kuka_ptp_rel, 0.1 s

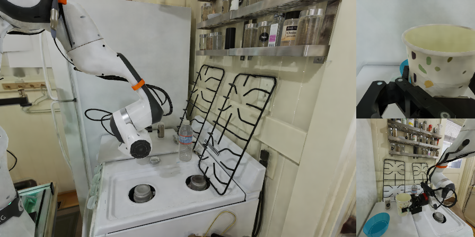R joints 34 18 -26 -143 109 99 20, 464 297 161, 20 97 -15, 98 -20 4, 74. Camera 256 -550 508, 44 83 -34, 89 -46 2

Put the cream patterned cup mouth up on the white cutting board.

PTP_REL {A1 -0.58, A2 2.32, A3 0.68, A4 0.81, A5 0.77, A6 -0.89, A7 -1.17}
